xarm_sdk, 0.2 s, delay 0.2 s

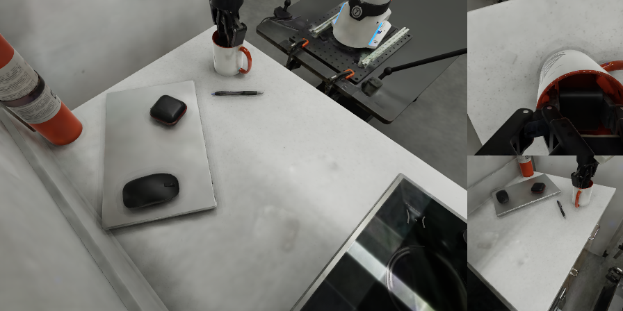R 487 -125 73, 1 -1 -100, 21 98 0, 41. Camera 861 312 530, -32 -35 -88, -74 67 0
arm.set_servo_cartesian([486.9, -125.4, 72.6, -179.9, 0.8, 167.9])
arm.set_gripper_position(417)

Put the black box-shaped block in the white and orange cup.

arm.set_servo_cartesian([484.1, -125.3, 72.3, -179.5, 0.4, 167.9])
arm.set_gripper_position(193)
